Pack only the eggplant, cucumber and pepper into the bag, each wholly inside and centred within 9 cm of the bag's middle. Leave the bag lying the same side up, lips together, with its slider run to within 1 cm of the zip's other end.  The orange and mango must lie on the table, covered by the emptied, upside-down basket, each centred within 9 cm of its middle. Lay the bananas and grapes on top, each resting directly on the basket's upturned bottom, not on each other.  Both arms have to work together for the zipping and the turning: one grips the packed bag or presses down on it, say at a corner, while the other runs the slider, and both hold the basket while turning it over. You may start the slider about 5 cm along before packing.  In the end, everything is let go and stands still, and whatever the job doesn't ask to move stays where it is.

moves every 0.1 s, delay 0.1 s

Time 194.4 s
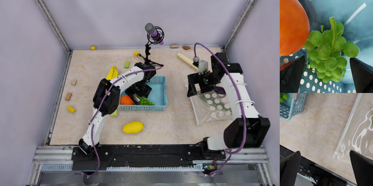C561 R565697354462588528589527537087 L492736362480598494565518574080

hold
hold
hold
hold
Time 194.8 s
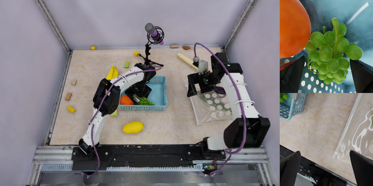C561 R565697354462588528589527537087 L492736362480598493565518574080

L500499500500499500460
L500499500500499500460
L500499500500500500460
L499499500500500501460
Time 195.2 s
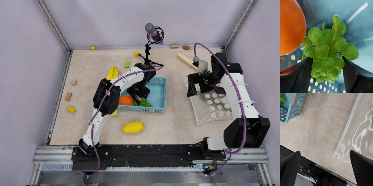C561 R565697354462588528589527537087 L493736362481598493565518574051

L499499500500500501460
L499499500500500501460
L499499500500500501460
hold
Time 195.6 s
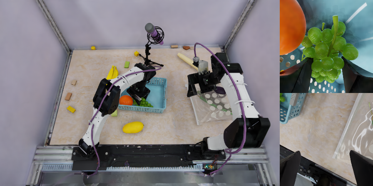C561 R565697354462588528589527537087 L492736362481598493565518574050

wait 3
L498484503
L498468507
L497452510503500501490
L495443509505500502490
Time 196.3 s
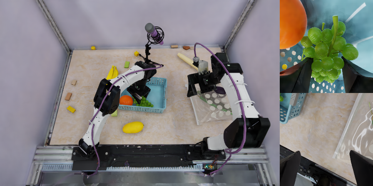C561 R565697354462588528589527537087 L494730364482598495565516574050

L489437507511501503490
L487434505517502503490
L479437504520504504490
L474431505522505503490
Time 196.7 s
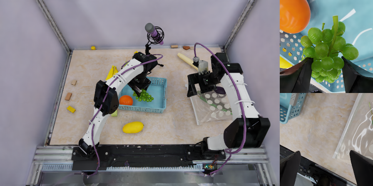C561 R565697354462588528589527537087 L491716367478597504565511575050

L457440505517510503490
L439458504509515504490
L423479502504520504490
L416492509505522502490
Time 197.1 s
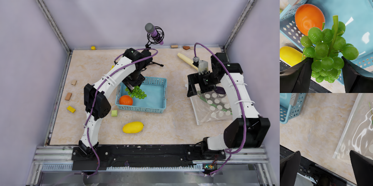C561 R565697354462588528589527537087 L476703365475596513573510568050

R476500501 L419494514508525498490
R452501502500502500500 L426491516512528495490
R430502503 L431490519513529494490
R421502506502504501500 L432493518512530493490
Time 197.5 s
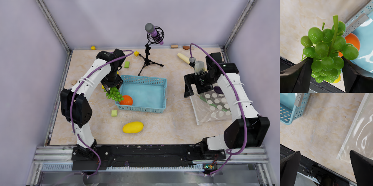C561 R554698353462589525588526540087 L448704365477596516583511555050

R424503511502508501500 L434497519512531494490
R426504515502511501500 L436500519511532494490
R424504518502511501500 L447511520507529496490
R421497521505511502500 L457519522504526498490
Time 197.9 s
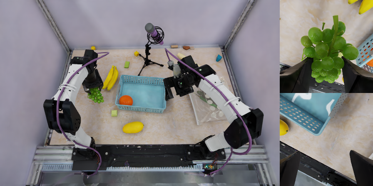C561 R532701351464591522589526539087 L424706365485597520592507538050

R418492523507511503500 L471534523499521501490
R417491522507510504500 L478548524494517503490
R417493520506510504500 L481558524491513504490
R417495518505510504500 L478560522490510505490
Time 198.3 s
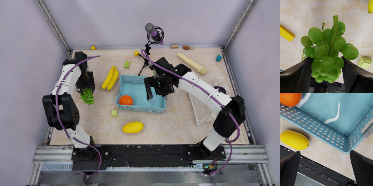C561 R508701353465590525590525536087 L416719368487599511597511521050

R422497516504509503500 L479548519495507505490
R426500515504508503500 L483538517500505505490
R439506513503506502500 L489527516505504504490
R449512512502505501500 L493522514506502503490
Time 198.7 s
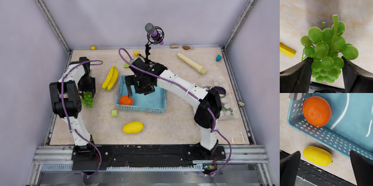C561 R484703357464589528591526532087 L411733370484599501598516514050

R456515511502504501500 L495516513506501502490
R456515512503504501500 L496511512506501501490
R468509508503503501500 L496506511506501501490
R478502504503502501500 L497503509506501501490
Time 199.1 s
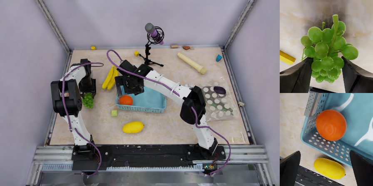C561 R473709360465589529592526530087 L411736371483598502598517514050

R489497502502502501500 L497502509505501501490
R492492503503502502500 L497502508505500501490
R491493503503501502500 L497501507505500500490
R492496503503501501500 L498500506504500500529
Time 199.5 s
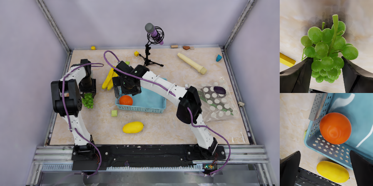C561 R472709359466589529592526529087 L410737372482598504598517513050

R492496502503501501500 L498498504503500500529
R494499501 L499497504502500500527
R497501499 L500496502
R499501501 L500496501
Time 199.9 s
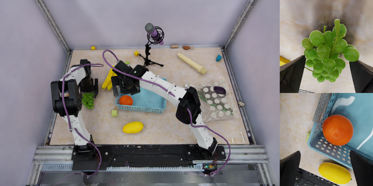C561 R470708360466589531592525529087 L410738373482598506598517514078

L501496501
L501497501
L501497500
L501497500
L500497500
L500497500
L501497500
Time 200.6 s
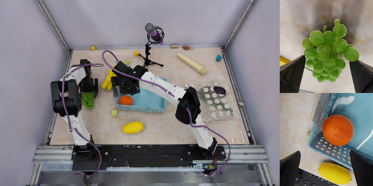C561 R470708360466589532592525529087 L410737373482598506598517514078

L501498500
hold
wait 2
R499508501495495503500
R499517501490490504500
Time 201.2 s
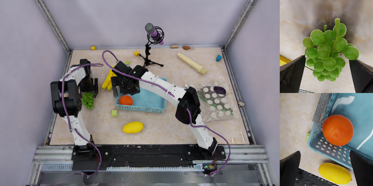C561 R470708360465588531592526529087 L410737373482598506598517514078

R498525501486485506500
R501533501483482505500
R500533498482480506500
R497528494482479508500
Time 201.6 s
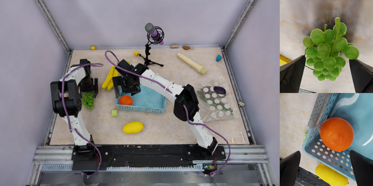C561 R471717363460590516588533534087 L410737373482598506598517514078

R497524490484480508500
R500522488486483506500
R502516487489487504500
R502513487492490503500
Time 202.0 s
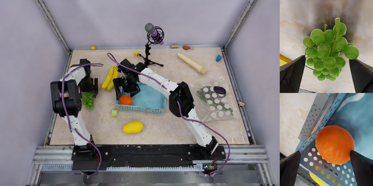C561 R470725364454589501581541541087 L410737373482598506598517514078

R501513488493493502500
R501515487494494502500
R501518488494495501500
R502518488494496501500
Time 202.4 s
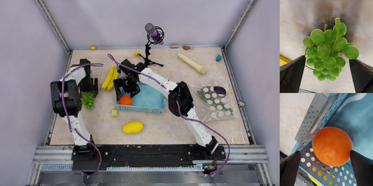C561 R469726364453588499579543543087 L410737373482598506598517514078

R503519489494496501500
R503520488494496500500
R503520488494496500500
R503518489495496500500
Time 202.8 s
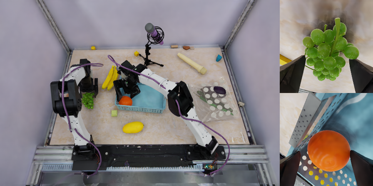C561 R469728364452588499579543543087 L410737373482598506598517514078

R503517489495496500500
R504515489495496500500
R503513489495497500500
R504513488494497500500
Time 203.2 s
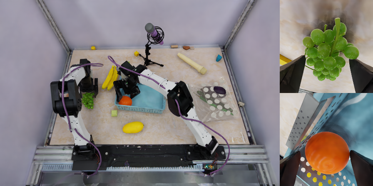C561 R469730364452588499579544544087 L410737373482598506598517514078

R504512489494497500500
R504509490495497500500
R503505494497498500500
R502503497
